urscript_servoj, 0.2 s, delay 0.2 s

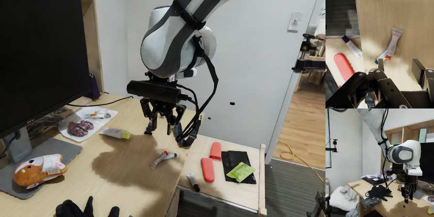R joints -6 26 -5 -116 2 143 68, 586 -121 140, -1 -1 -100, 98 19 -1, 46. Camera 267 376 519, 48 -74 -46, -83 -56 5
servoj([-0.1128, 0.4612, -0.0872, -2.0294, 0.0330, 2.4962, 1.1843])
rq_move(122)

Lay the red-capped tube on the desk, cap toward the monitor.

servoj([-0.0868, 0.6426, -0.1105, -1.9057, 0.1260, 2.5517, 1.4270])
rq_move(124)
